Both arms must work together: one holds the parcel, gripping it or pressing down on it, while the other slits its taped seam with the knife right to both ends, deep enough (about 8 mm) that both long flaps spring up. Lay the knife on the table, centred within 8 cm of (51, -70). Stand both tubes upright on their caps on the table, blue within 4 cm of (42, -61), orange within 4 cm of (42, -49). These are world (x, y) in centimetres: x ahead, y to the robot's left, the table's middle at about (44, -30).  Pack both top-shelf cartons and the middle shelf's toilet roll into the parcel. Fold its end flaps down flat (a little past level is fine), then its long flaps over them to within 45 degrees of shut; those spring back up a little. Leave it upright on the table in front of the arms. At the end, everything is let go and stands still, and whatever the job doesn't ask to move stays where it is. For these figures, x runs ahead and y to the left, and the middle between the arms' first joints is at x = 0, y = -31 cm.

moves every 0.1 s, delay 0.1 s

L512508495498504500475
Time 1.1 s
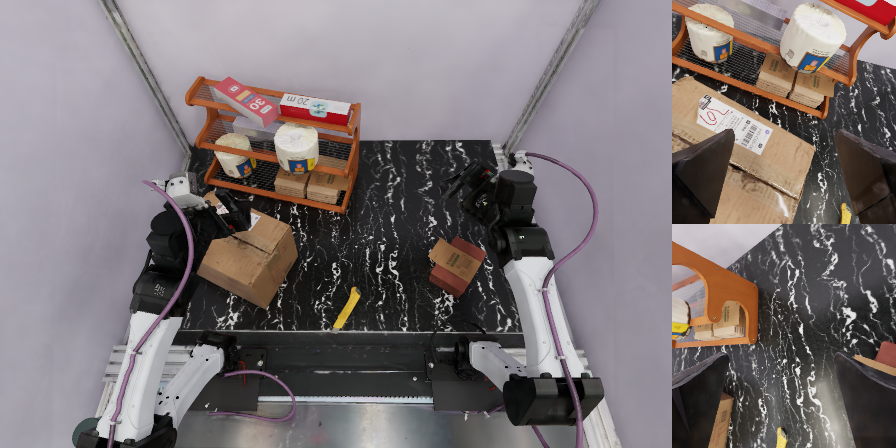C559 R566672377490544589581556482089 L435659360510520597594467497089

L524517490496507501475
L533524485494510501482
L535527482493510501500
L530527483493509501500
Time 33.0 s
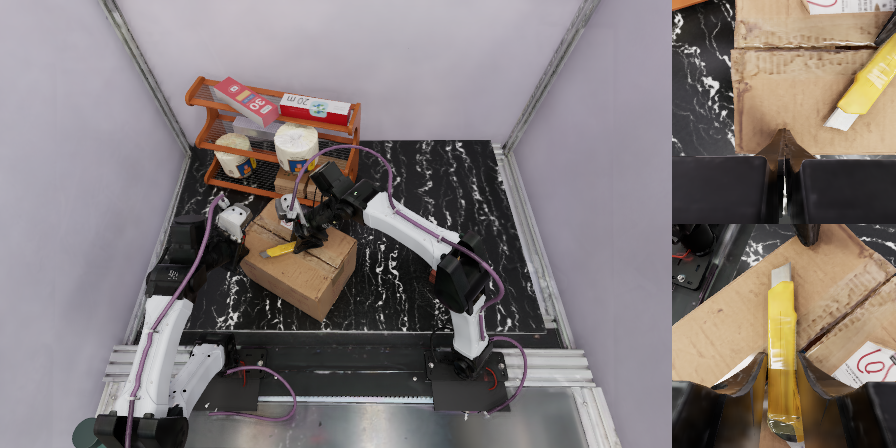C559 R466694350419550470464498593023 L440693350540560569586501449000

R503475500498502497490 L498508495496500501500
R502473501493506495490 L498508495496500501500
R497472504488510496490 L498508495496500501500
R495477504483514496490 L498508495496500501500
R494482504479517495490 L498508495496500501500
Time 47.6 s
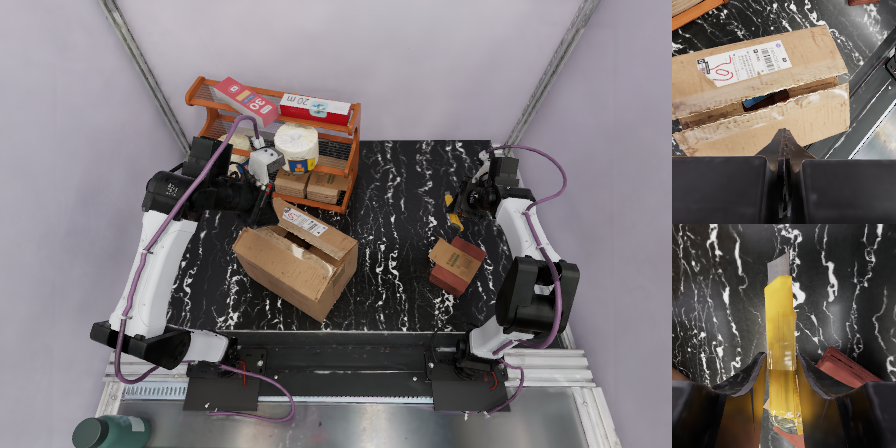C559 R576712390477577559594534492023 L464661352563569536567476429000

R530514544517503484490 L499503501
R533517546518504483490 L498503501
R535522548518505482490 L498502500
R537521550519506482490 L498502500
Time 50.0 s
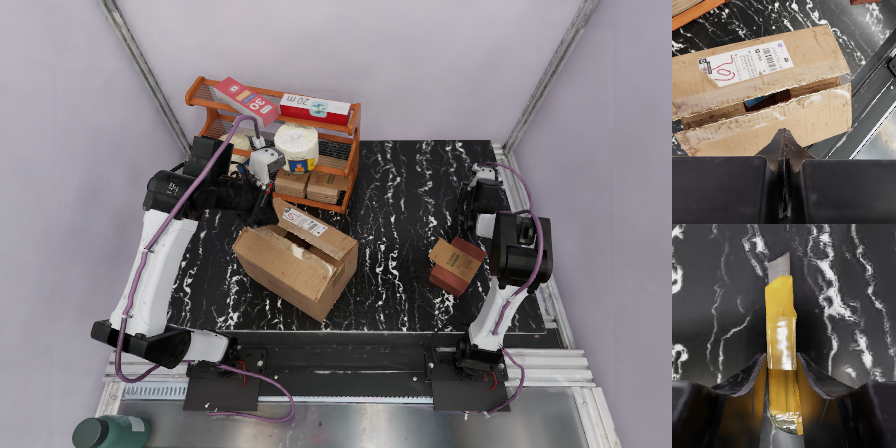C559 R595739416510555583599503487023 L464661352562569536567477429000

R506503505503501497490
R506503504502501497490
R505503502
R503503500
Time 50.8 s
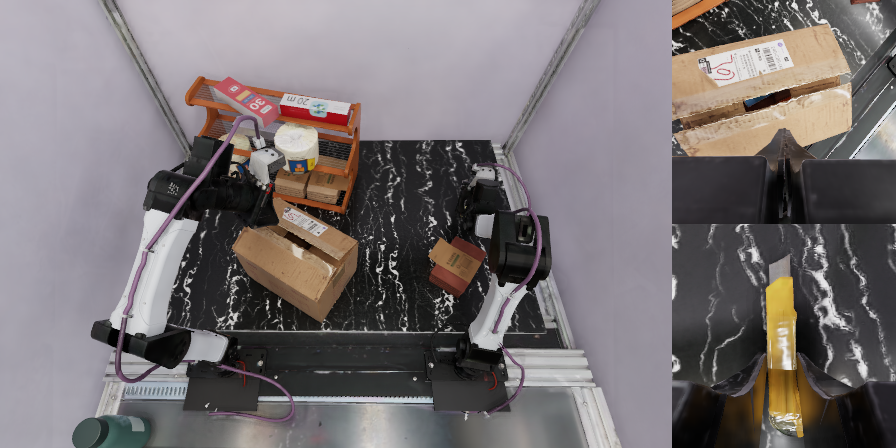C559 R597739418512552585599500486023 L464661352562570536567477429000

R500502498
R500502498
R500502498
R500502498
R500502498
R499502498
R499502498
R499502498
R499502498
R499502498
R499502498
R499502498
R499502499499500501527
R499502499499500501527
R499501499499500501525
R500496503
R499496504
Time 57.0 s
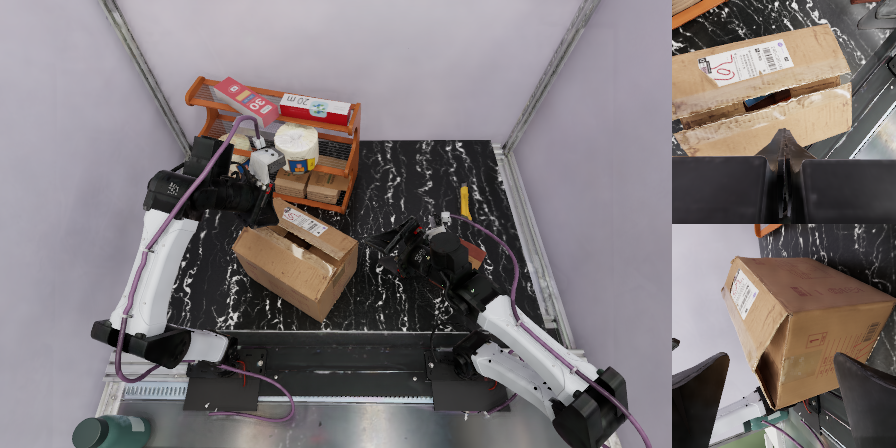C559 R516690347434536567539591489089 L464661352562570536567477429000

R473481479499491513500
R477481483500492512500
R479482486500493511500
R479483485501493510500
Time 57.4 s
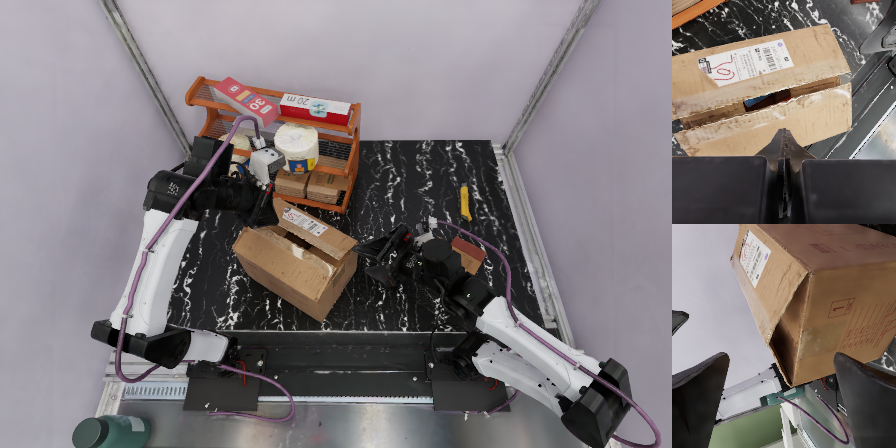C559 R509688340426533559532594487089 L464661352562570536567477429000

R480484485501493510500
R484484487502494509500
R486486490502495508500
R487486490502495508500
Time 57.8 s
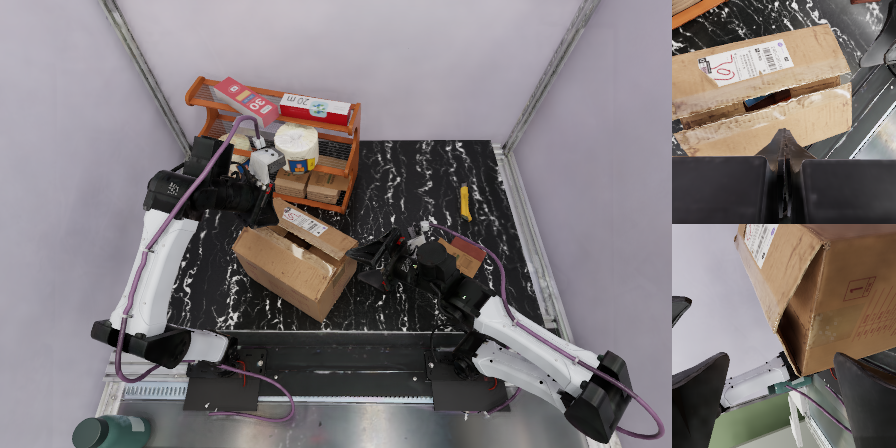C559 R505687337422531554528595486089 L464661352562570536567477429000

R487485490502495508500
R487485490502495508500
R488486491502495507500
R490486493503496506500
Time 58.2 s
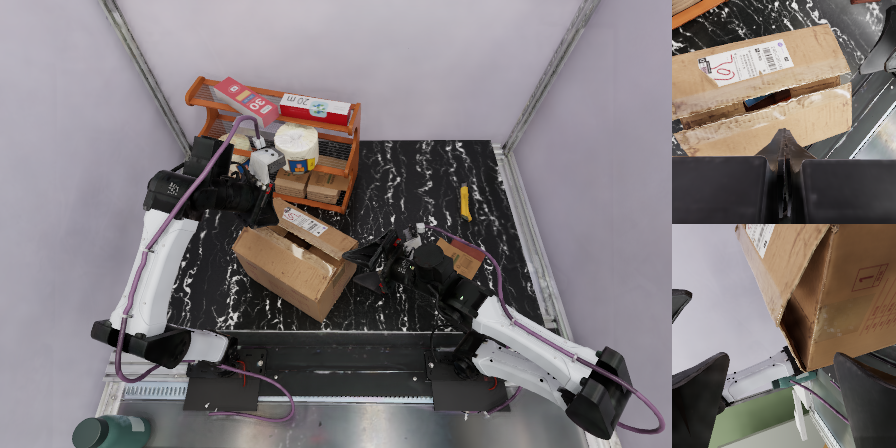C559 R502686335420530552526595485089 L464661352562570536567477429000

R492487494503496506500
R494486495504497506500
R494486495504497506500
R494487496504497505500
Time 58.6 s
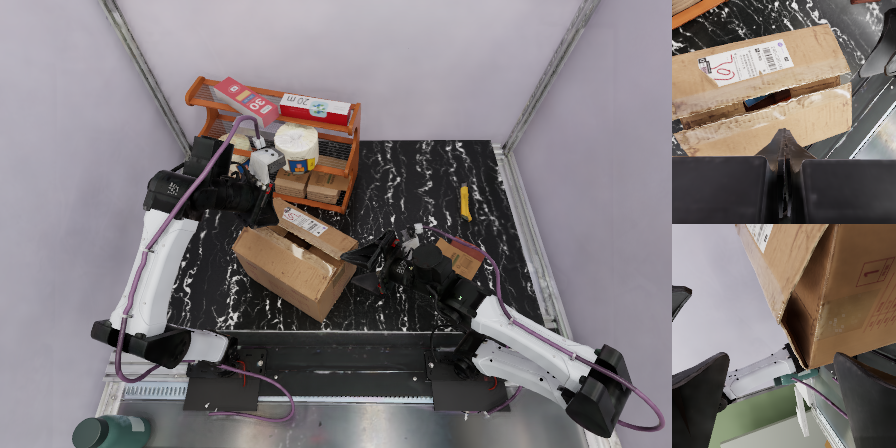C559 R502686334419530551525595484089 L464661352562570536567477429000

R494488495504497505500
R495489496504498504500
R497492497503498503500
R499495499
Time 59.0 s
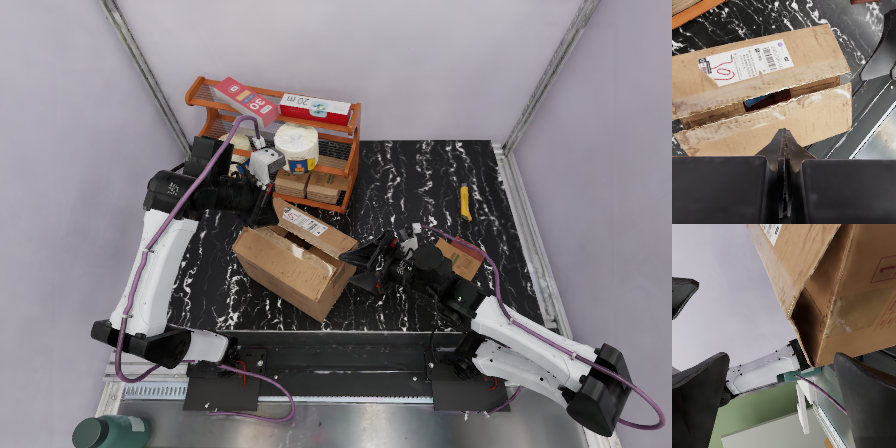C559 R500684333417526550522597487089 L464661352562570536567477429000

R500497500
hold
hold
hold
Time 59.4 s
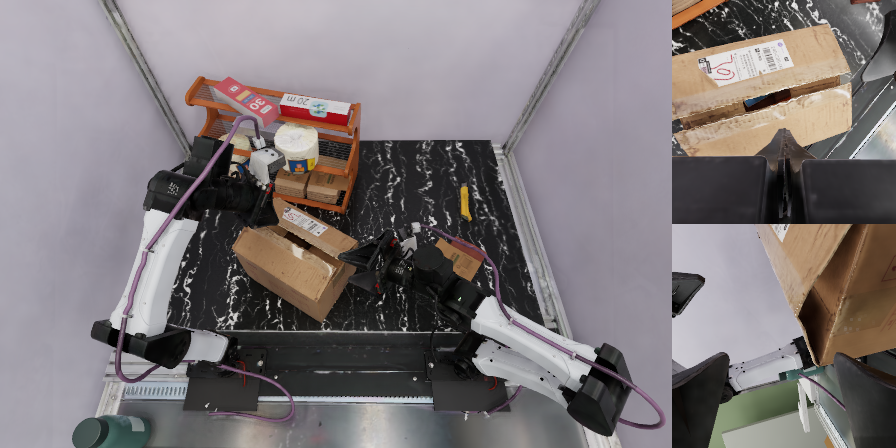C559 R500683333416524549521597488089 L464661352562570536567477429000

hold
hold
R501502501
R501502501
R501502501
R501502501
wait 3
R489502505499501500500
R478502510499502500500
R470501516500503500500
R465495519500503501500
R469481520503503505500
R474469518505503508500
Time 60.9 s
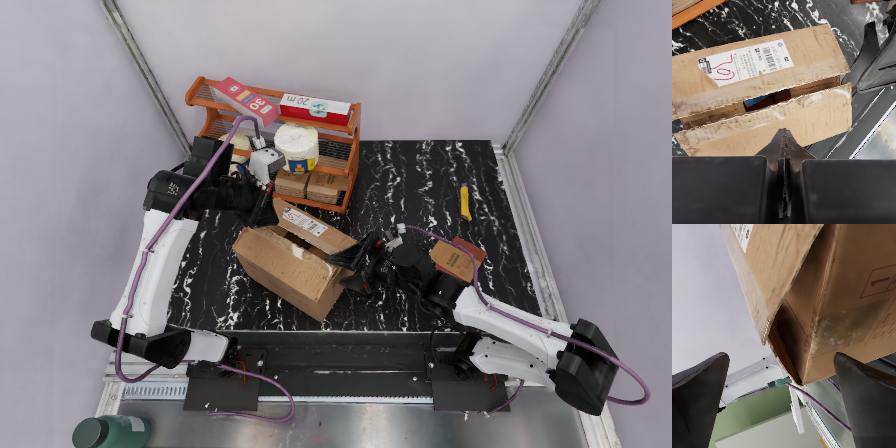C559 R493691336418533547529594484089 L464661352562570536567477429000

R482468513505503509500
R487471509505503508500
R492463510504503508500
R495455512504502508500
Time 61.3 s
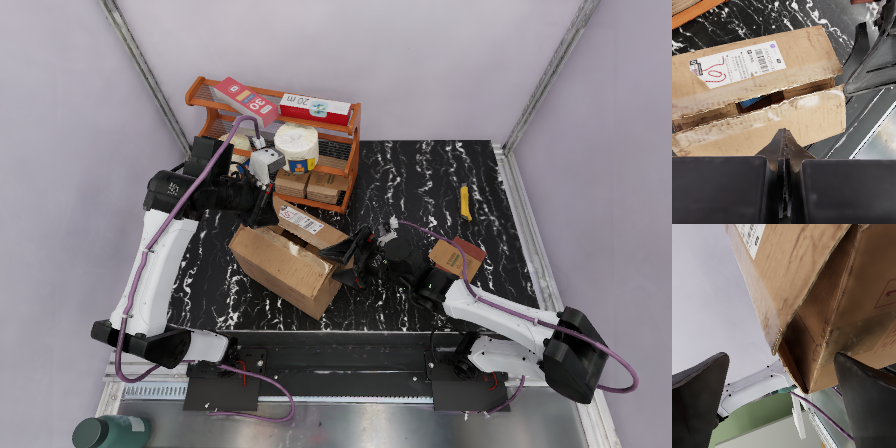C559 R489690338419532549528595485089 L464661352562570536567477429000

R503452524504505507500
R512456533503508506500
R513471528501507504500
R514474524500506502500
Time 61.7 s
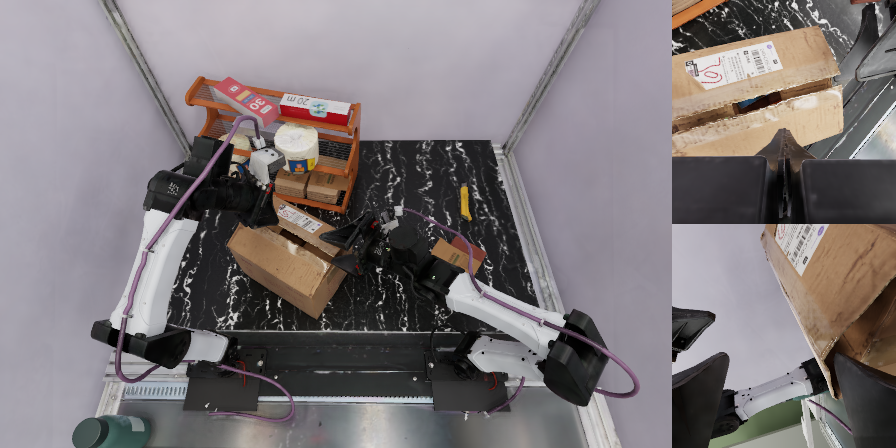C559 R491680345420525554522597487089 L464661352562570536567477429000

R513468522500505501500
R516460529501504502500
R520459535501503502500
R515472527
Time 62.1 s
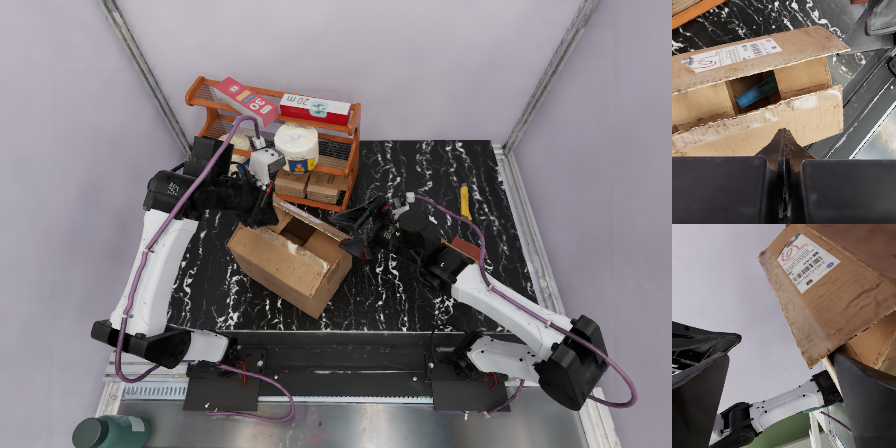C559 R496672353423525559520597486089 L464661352562570536567477429000

R514487525
R514494526500496499500
R511494522500496499500
R514498526501496500500
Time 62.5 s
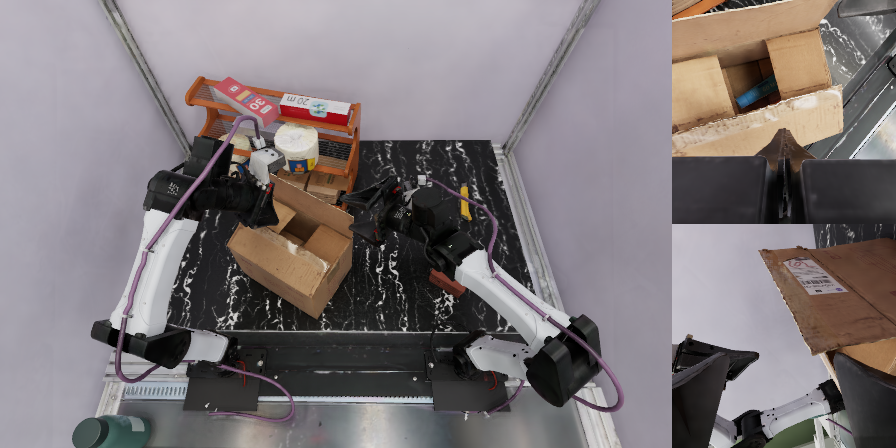C559 R503670365425526560520597483089 L464661352562570536567477429000

R513501525502494501500
R509500519503494501500
R509506522504494502500
R506509520505492502500
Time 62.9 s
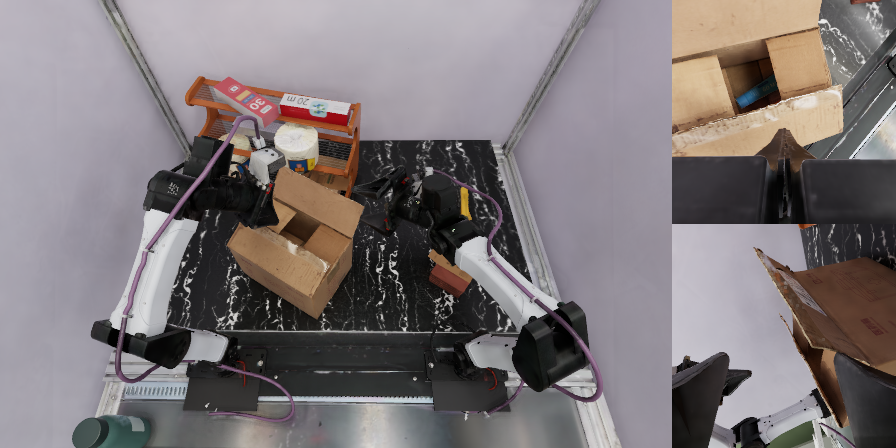C559 R508675371424529558522596480089 L464661352562570536567477429000

R504505515506492503500
R504514513505493502500
R501517507504493502500
R500518504504493502500
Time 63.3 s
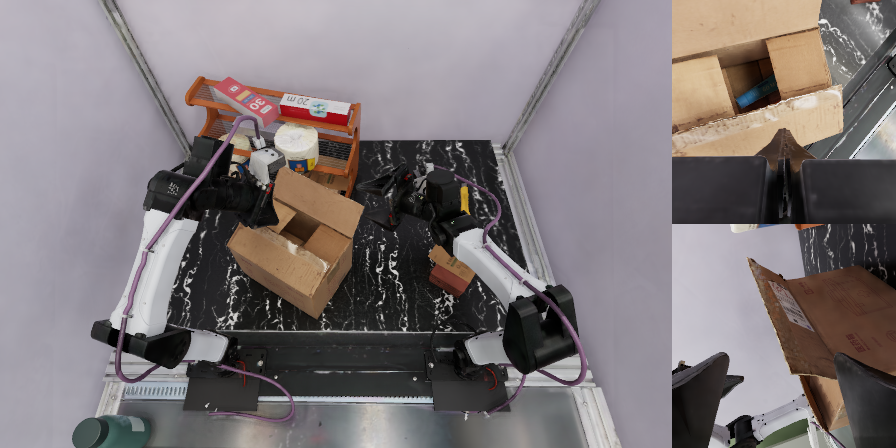C559 R510680376421528555522596483089 L464661352562570536567477429000

R500515505503495501500
R500512504504496501500
R498507502504496502500
R498508501504496502500
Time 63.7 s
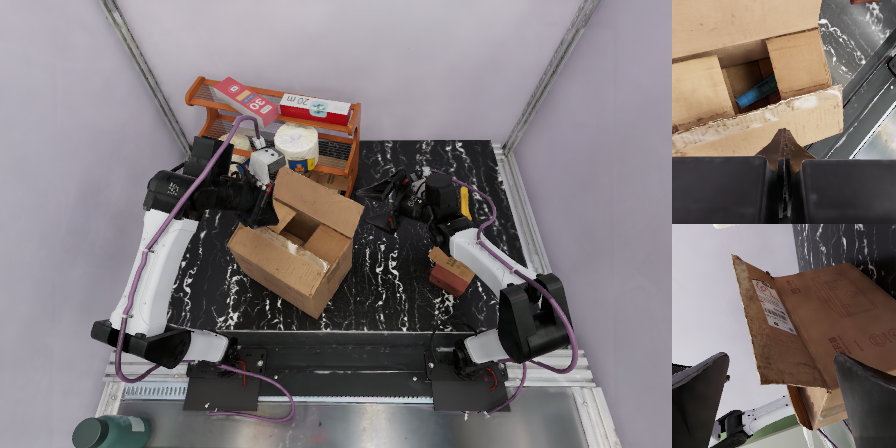C559 R510686376418527551522596485089 L464661352562570536567477429000

R499508501503497501500
R499507501502497501500
R499506502502498501500
R499507502502498501500
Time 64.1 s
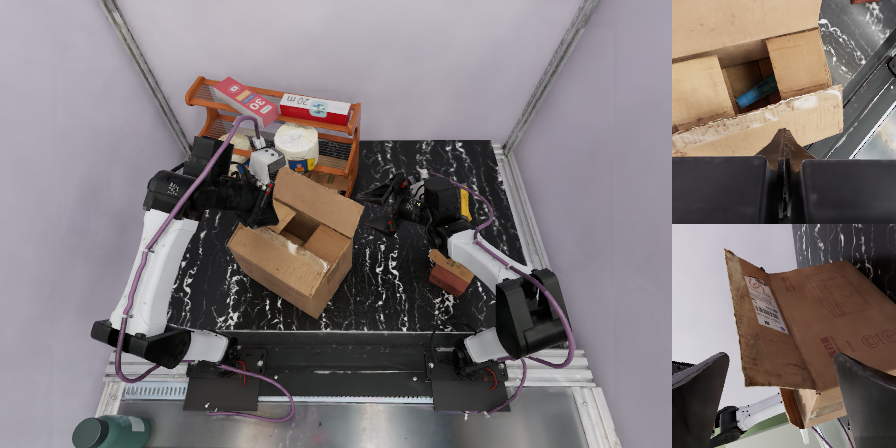C559 R510689376417526549522597486089 L464661352562570536567477429000

R499507502
R500505502
R500501502
R500499502
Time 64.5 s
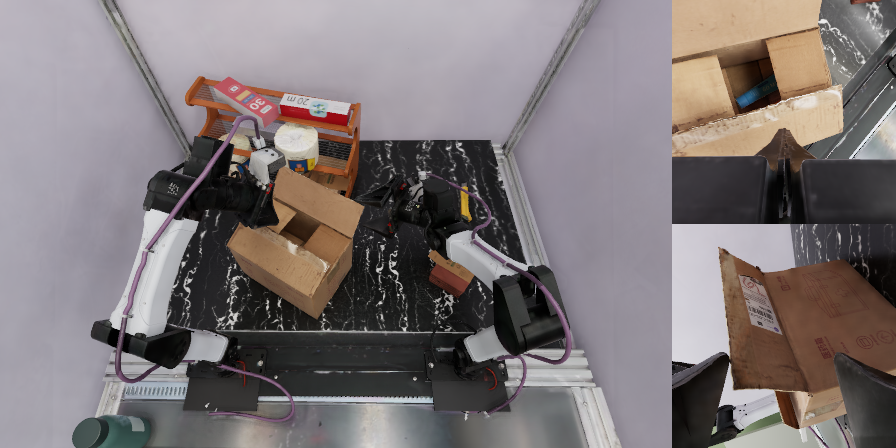C559 R509691376416526548522597487089 L464661352562570536567477429000

R500499502
R500500502
R500500502
hold
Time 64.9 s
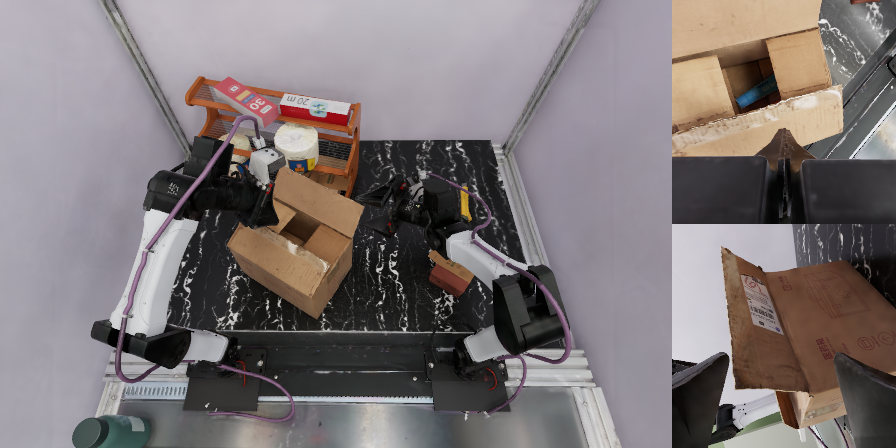C559 R509691376416525548522597488089 L464661352562570536567477429000

hold
hold
hold
R492482500
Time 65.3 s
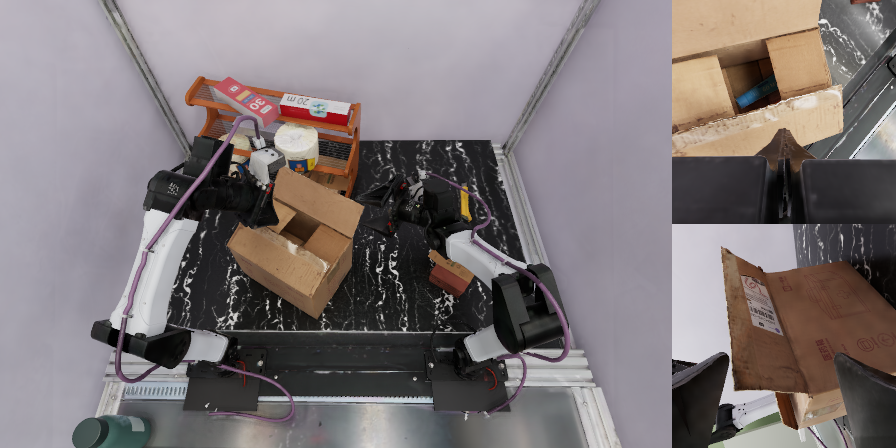C559 R509691376416525548522597488089 L464661352562570536567477429000

R484464501500502500500
R476461490
R470461478
R473472468
R476481465497504501500
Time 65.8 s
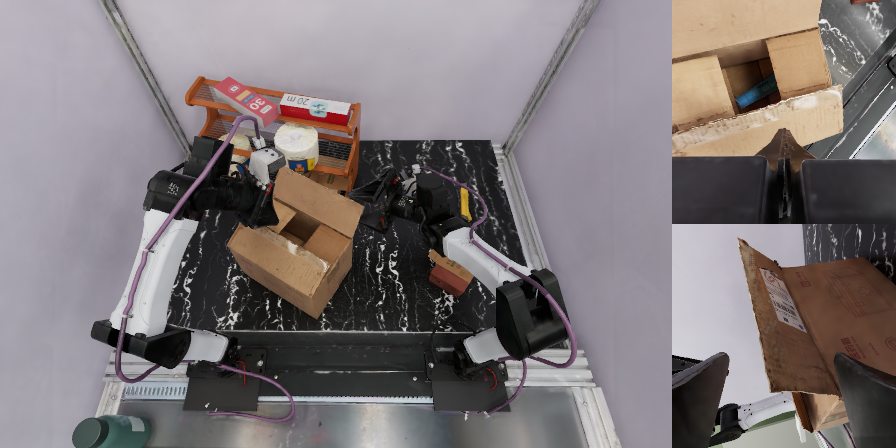C559 R503683373415523548522597491089 L464661352562570536567477429000

R479490465497505500500
R478498461495505500500
R484500471495504500500
R485505472496504500500
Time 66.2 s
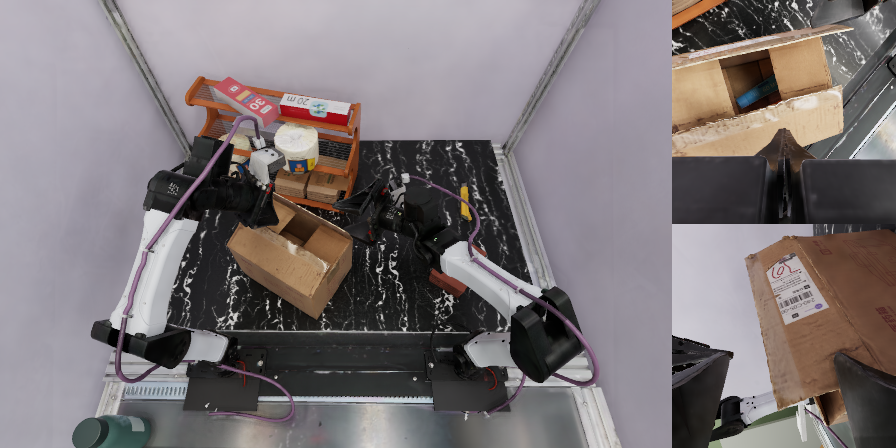C559 R495679362415523547521597492089 L464661352562570536567477429000

R485510473496505500500
R488511478497505500500
R486504475498504501500
R485505473498504500500
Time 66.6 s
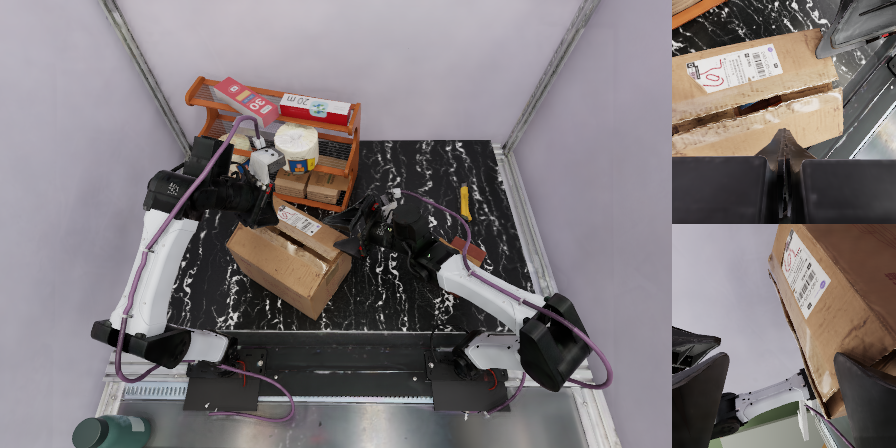C559 R490681354416523548521597490089 L464661352562570536567477429000

R481504466497503500500
R479502462496502499500
R481493464495498498500
R483485467494495496500
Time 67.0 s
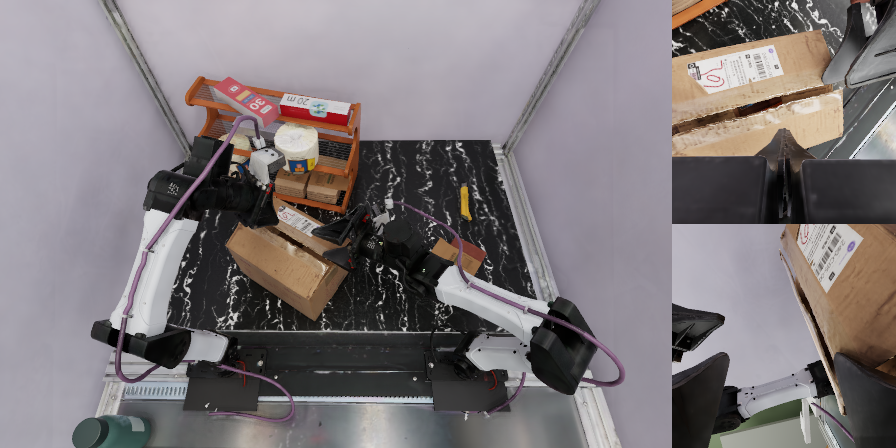C559 R484678345415520549519598493089 L464661352562570536567477429000

R485475469495495496500
R481466464496495498500
R479469460497497499500
R480476460497500499500
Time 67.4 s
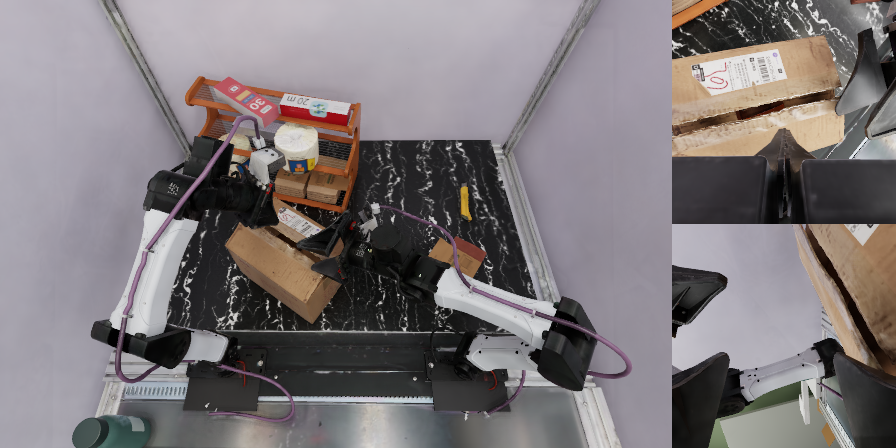C559 R477672334412523541522597492089 L464661352562570536567477429000

R487485473497503499500
R487493475497505499500
R485499476498507500500
R485499479498507500500
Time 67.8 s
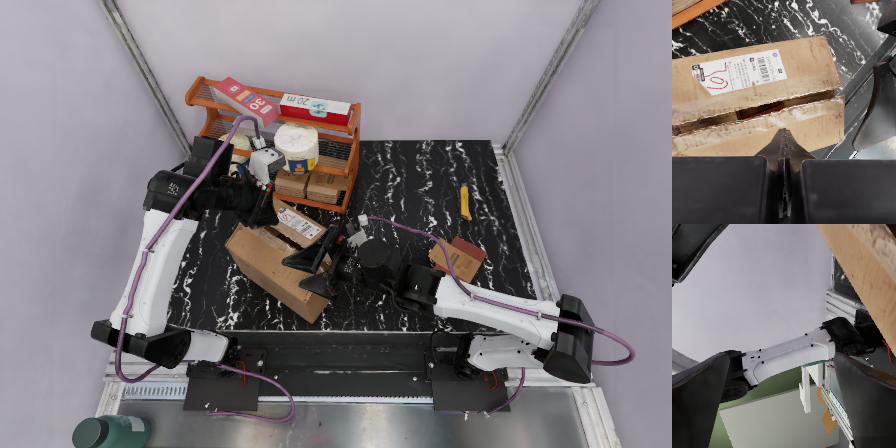C559 R472670323411524538523597492089 L464661352562570536567477429000

R485506479498508501500
R486511483499511502500
R489508487499510503500
R491516489499510503500
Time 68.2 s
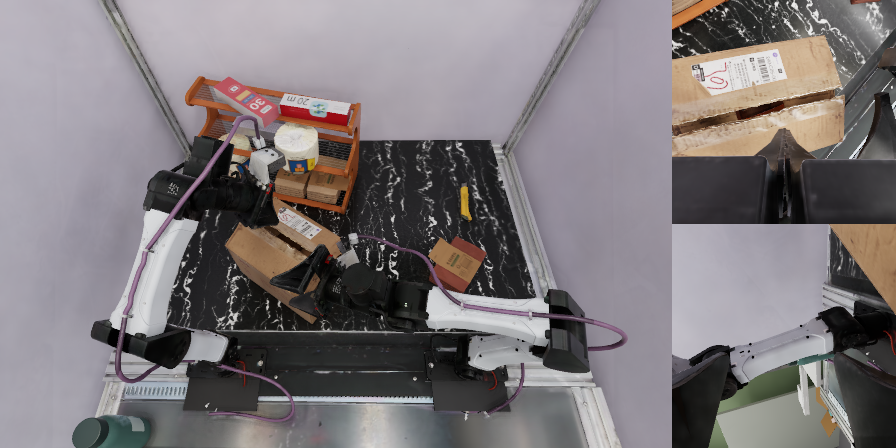C559 R467674314412526539525596491089 L464661352562570536567477429000

R495518497499511503500
R497518498499511503500
R497512498499509503500
R498507500499508504500
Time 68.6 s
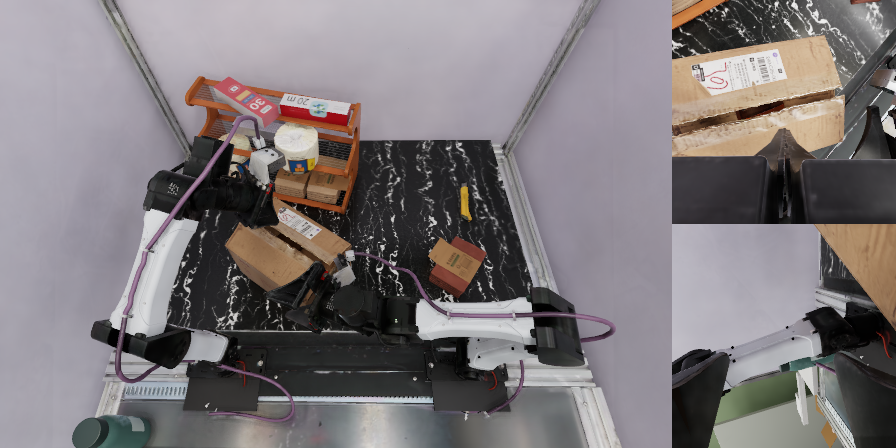C559 R465682311414527544525596490089 L464661352562570536567477429000

R499505501499507504500
R500506500499506503500
R500508499499506502500
R500507499499505502500
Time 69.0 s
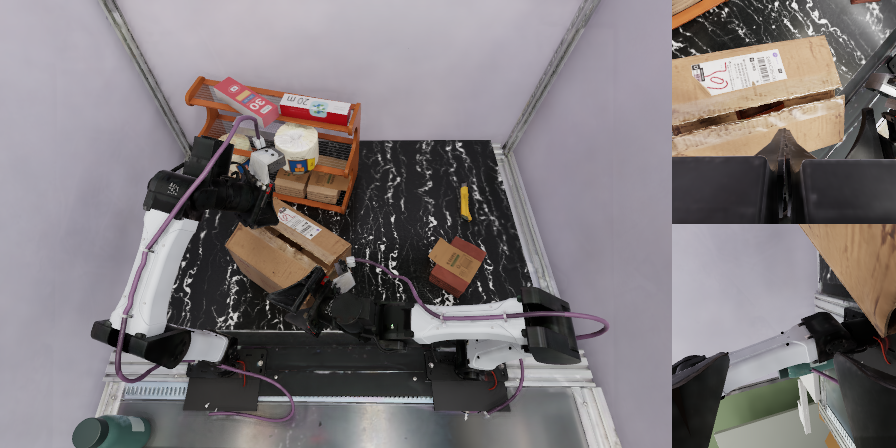C559 R464684311416526547524597489089 L464661352562570536567477429000

R501507499500505502500
R501507499500505502500
R501505499499505502500
R500502498499504502500
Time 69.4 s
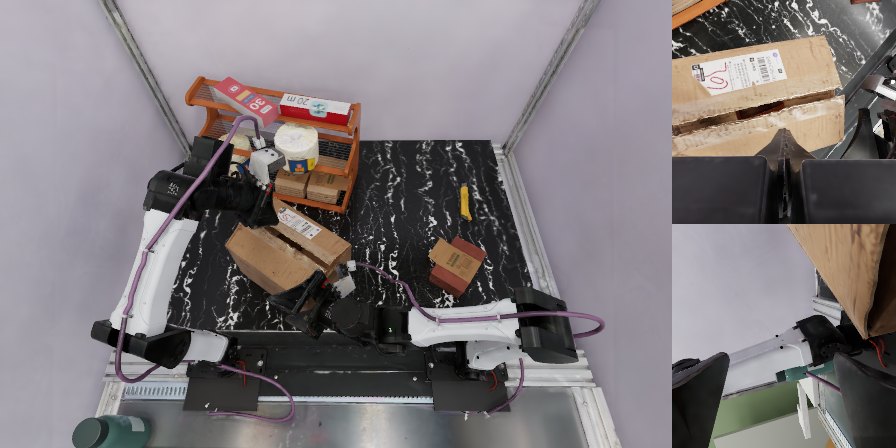C559 R464687311417526549523597488089 L464661352562570536567477429000

R501500499499504502500
R501499499499503501500
R501500499499503501500
hold
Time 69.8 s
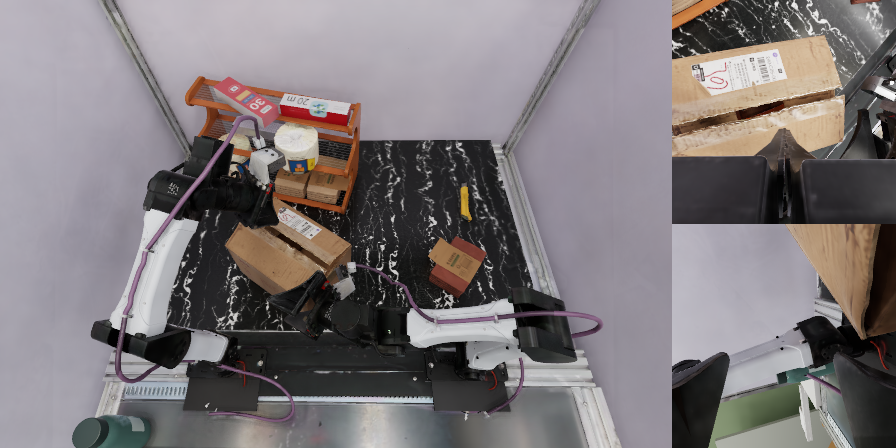C559 R464687311417525550522597488089 L464661352562570536567477429000

hold
hold
hold
hold
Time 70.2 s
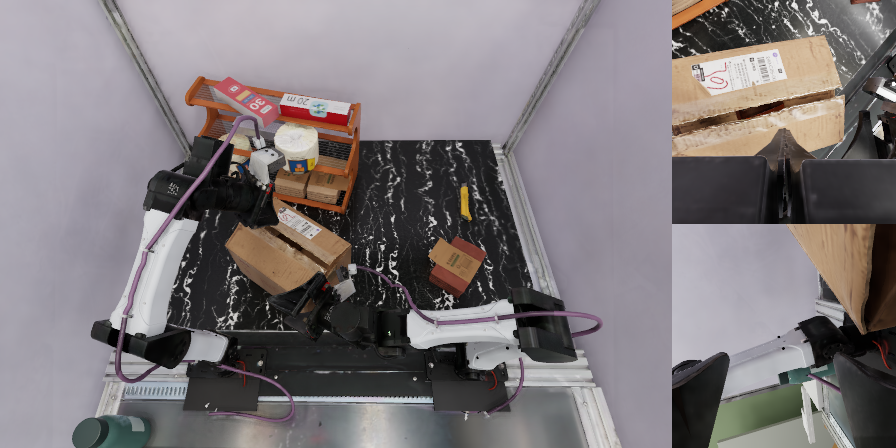C559 R464687310418524551521597487089 L464661352562570536567477429000

hold
hold
R500502499
hold
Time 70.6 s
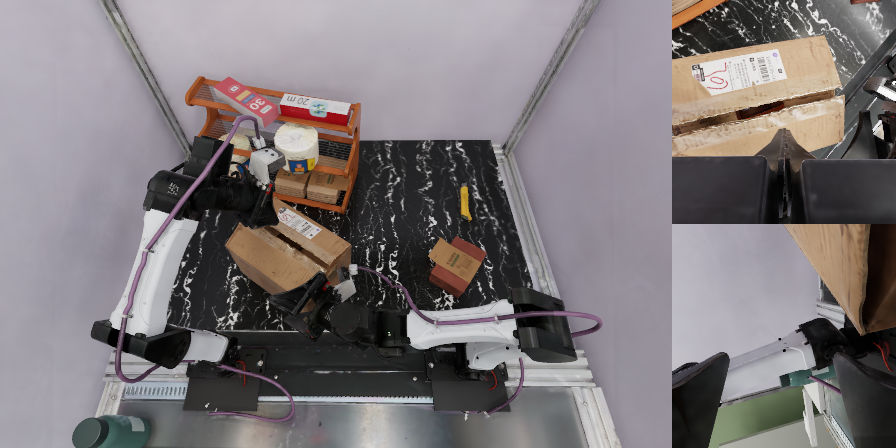C559 R464687311418524552520597487089 L464661352562570536567477429000

hold
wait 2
R511499490
R523497481
R533494476
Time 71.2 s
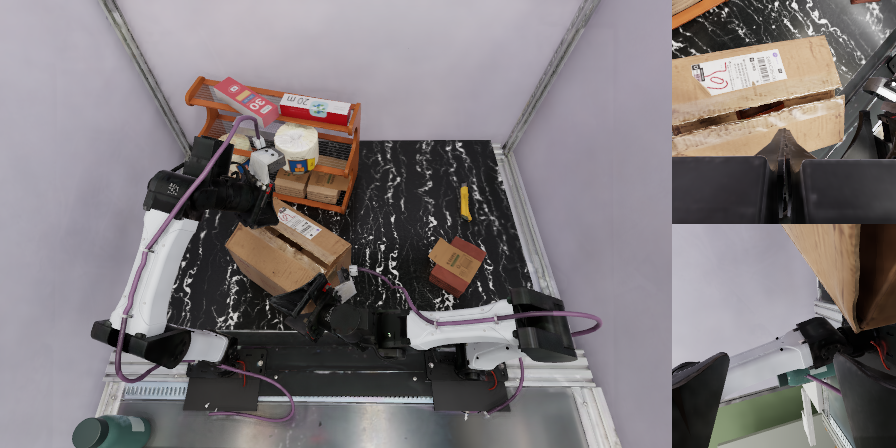C559 R465689309418525551522597487089 L464661352562570536567477429000

R538486479
R536485504500504501500
R533492525500506499500
R525499530500506497500
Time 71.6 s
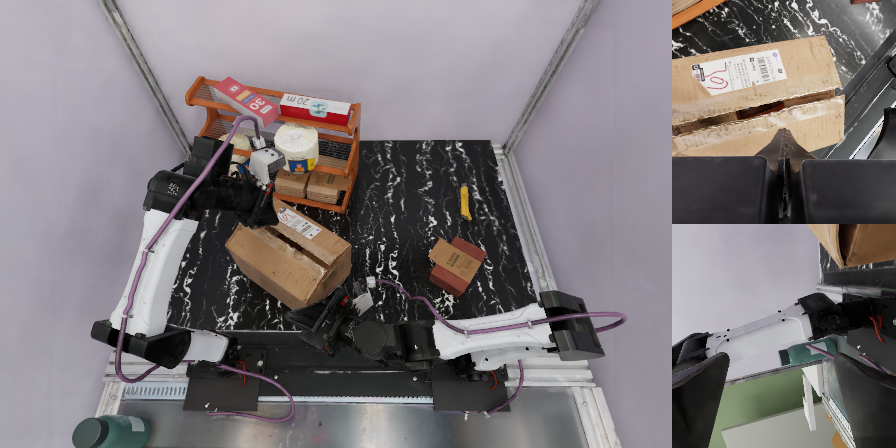C559 R475684302416522549518597487089 L464661352562570536567477429000

R523502536500505496500
R521501534500502496500
R520501531501500496500
R522499532501499497500
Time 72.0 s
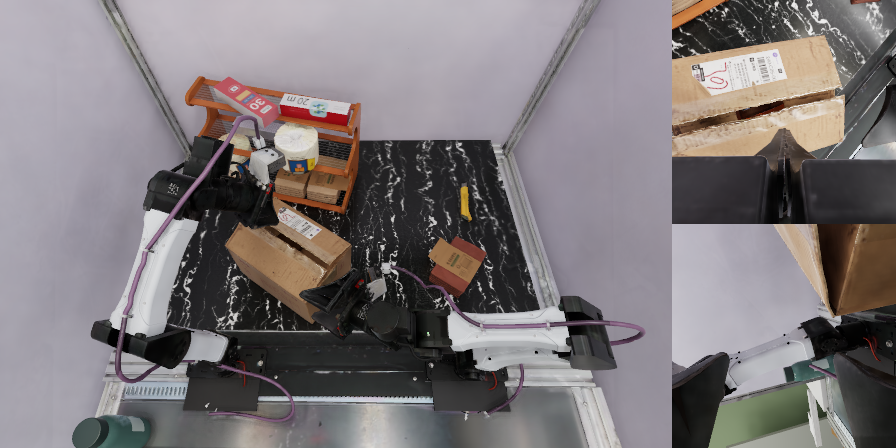C559 R481683314420523556518597485089 L464661352562570536567477429000

R520500526501497497500
R519502524501496497500
R513502515501496497500
R510502509501495497500
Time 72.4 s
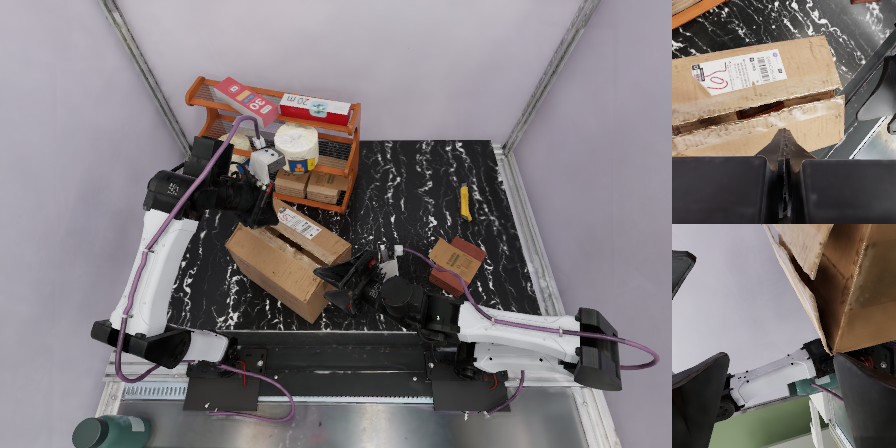C559 R488682325422523559517597485089 L464661352562570536567477429000

R508501507501495498500
R510500509501496498500
R511500511501497498500
R509499507501497499500
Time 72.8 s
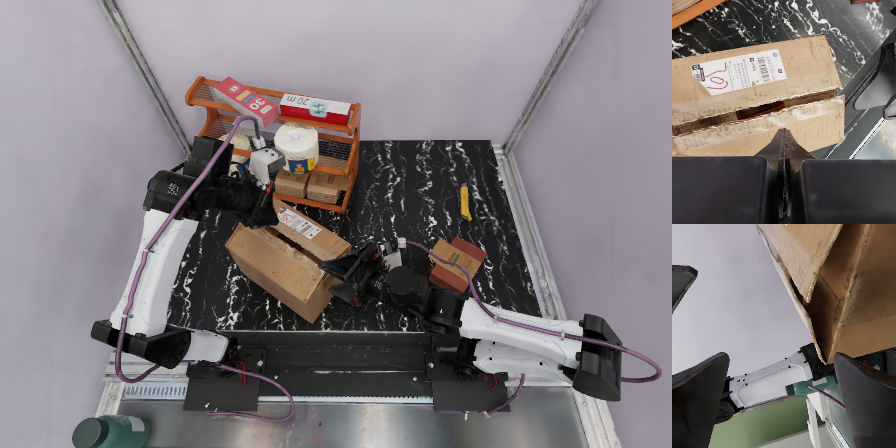C559 R490683329422524558519597485089 L464661352562570536567477429000

R507499505501497499500
R507500505501497499500
R507499506502497499500
R508498506
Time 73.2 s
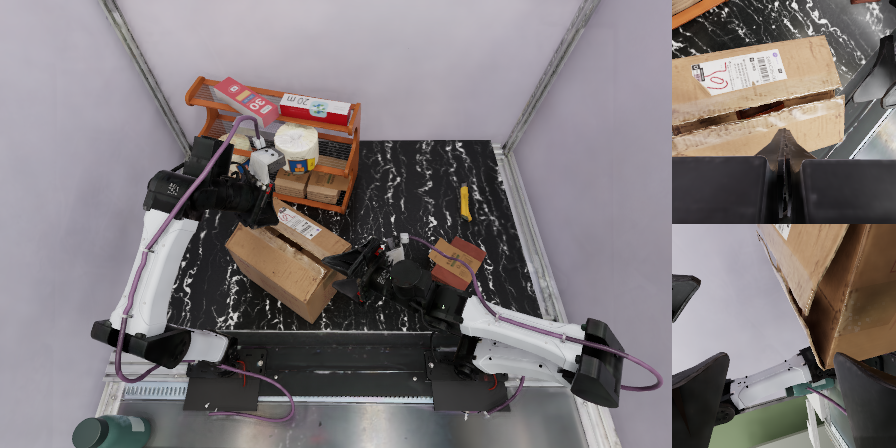C559 R491683331421525557519597485089 L464661352562570536567477429000

R506497503
R504496501
R503497499
R503497500
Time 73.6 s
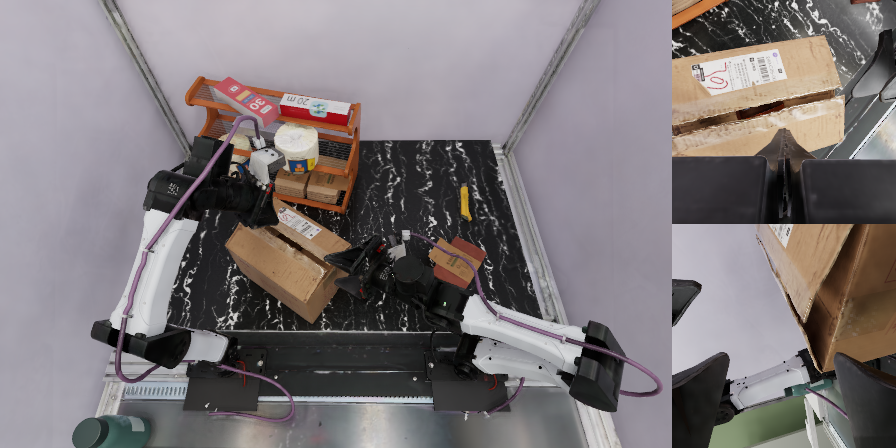C559 R492683332421525556520597485089 L464661352562570536567477429000

R503497501
R503497501
R503497501
R502498500
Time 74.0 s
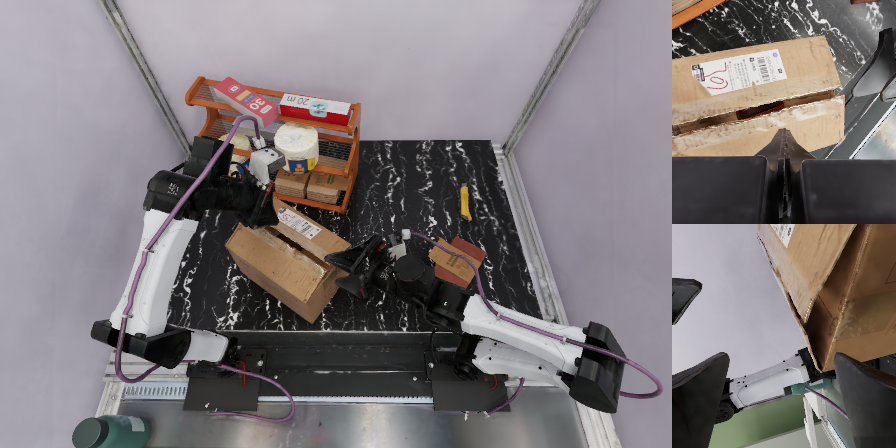C559 R493683332421524556520597486089 L464661352562570536567477429000

hold
hold
hold
hold
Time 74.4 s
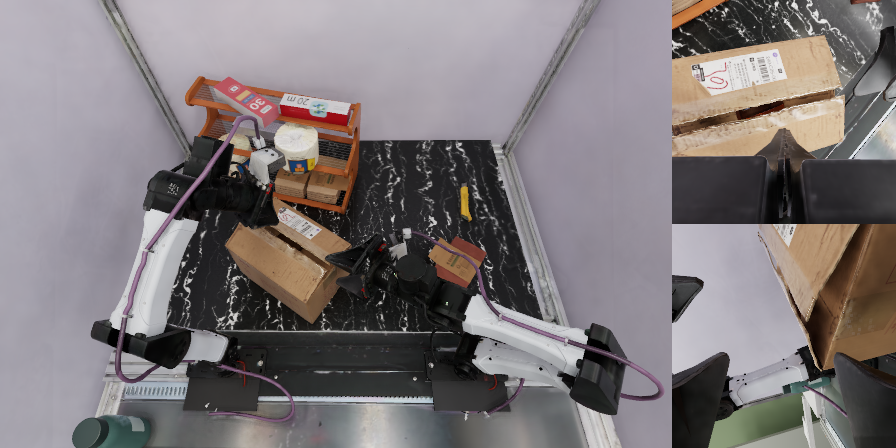C559 R493683332420524555520597487089 L464661352562570536567477429000

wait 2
R494498505
R489497510
R483496514
R480488516
R484481511502499505500
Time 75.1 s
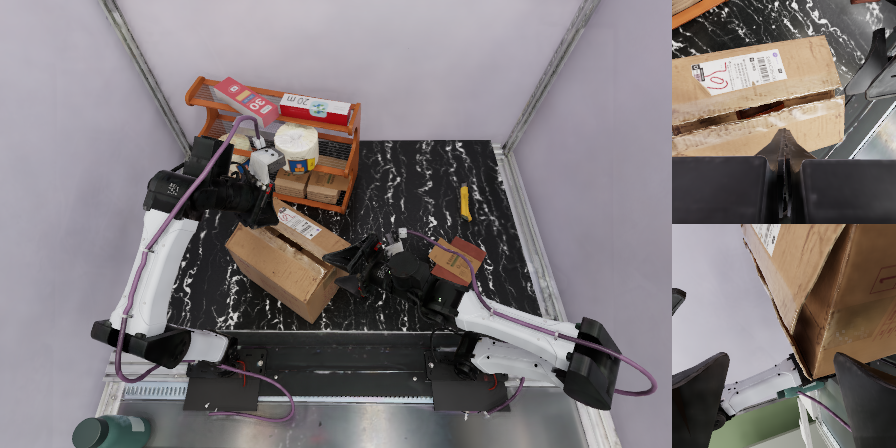C559 R491687334422530555525595484089 L464661352562570536567477429000

R485476510504499506500
R485478509504499506500
R484481509503499505500
R487483507503499505500
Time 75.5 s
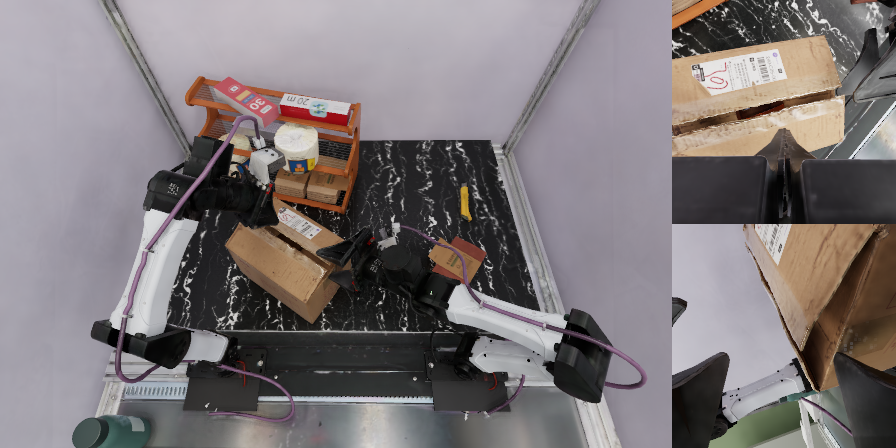C559 R488686337421529555524596484089 L464661352562570536567477429000

R489483506503499505500
R489483506503500505500
R487483508503500505500
R486483508503500504500
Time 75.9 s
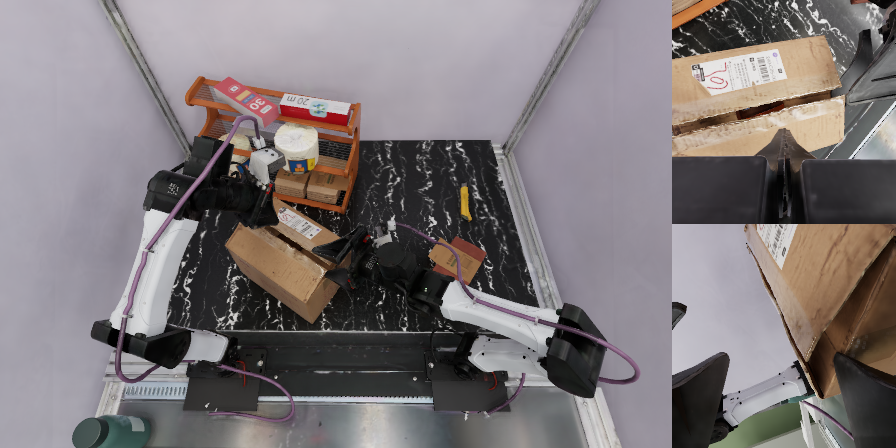C559 R485686338421529554524596484089 L464661352562570536567477429000

R488483507503500505500
R491483505503500504500
R493483504503500505500
R494483503503500505500
